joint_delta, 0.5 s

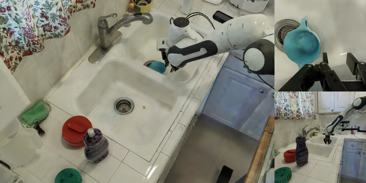R joints -39 60 13 -80 -18 144 -88, 642 -358 -65, 6 -6 -100, -93 37 -8, 40. Camera 362 481 1007, 28 -48 -83, -87 -50 0

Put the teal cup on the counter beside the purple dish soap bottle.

R511605514657515455471501
